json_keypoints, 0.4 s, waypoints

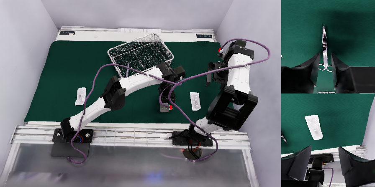R 236 -405 147, 18 -2 -98, -17 -99 -1, 64. L 226 -187 20, -25 -19 -95, -3 98 -19, 28. Camera -185 -47 869, 45 1 -89, 3 -100 0
{"right": {"points": [214.3, -401.8, 264.9, 243.5, -363.1, 147.3, 229.2, -446.2, 146.6]}, "left": {"points": [255.9, -164.3, 134.1, 225.5, -163.5, 15.6, 227.1, -210.3, 24.5]}}

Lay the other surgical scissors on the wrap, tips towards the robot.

{"right": {"points": [214.4, -401.9, 264.9, 243.5, -363.1, 147.3, 229.2, -446.1, 146.6]}, "left": {"points": [251.0, -148.2, 211.1, 227.5, -161.6, 91.8, 229.2, -207.1, 106.1]}}
